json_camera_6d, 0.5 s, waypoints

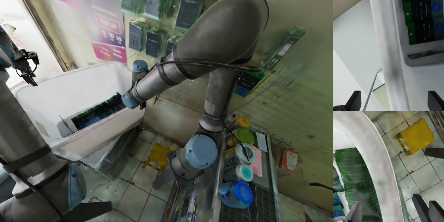R -194 -46 841, -19 57 80, 57 73 -38, 88. L -840 -189 779, -19 58 80, 55 73 -40, 87. Camera 663, 19 -58 -80
{"right": {"position": [-0.194, -0.046, 0.841], "rotation": [0.801, -0.384, 0.460, 0.569, 0.727, -0.385], "gripper": 0.088}, "left": {"position": [-0.840, -0.189, 0.779], "rotation": [0.813, -0.363, 0.456, 0.552, 0.732, -0.399], "gripper": 0.087}}

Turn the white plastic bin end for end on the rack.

{"right": {"position": [-0.200, -0.029, 0.853], "rotation": [0.730, -0.458, 0.508, 0.658, 0.673, -0.338], "gripper": 0.088}, "left": {"position": [-0.843, -0.170, 0.797], "rotation": [0.729, -0.462, 0.505, 0.658, 0.676, -0.331], "gripper": 0.087}}
